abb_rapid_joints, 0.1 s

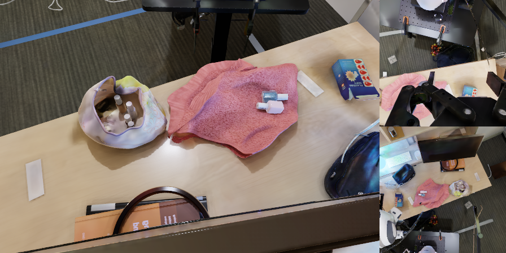R joints 12 -33 14 -132 8 89 9, 280 173 447, -19 -7 -98, -21 98 -3, 88. Camera 965 -126 607, -45 0 -89, -2 100 1
MoveAbsJ [11.8,-33.5,14.2,-132.1,8.2,88.7,8.5], vmax, fine, tool0;
g_MoveTo 88.0;

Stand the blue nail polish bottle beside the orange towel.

MoveAbsJ [11.8,-31.2,14.2,-131.6,7.5,89.8,6.8], vmax, fine, tool0;
g_MoveTo 83.2;
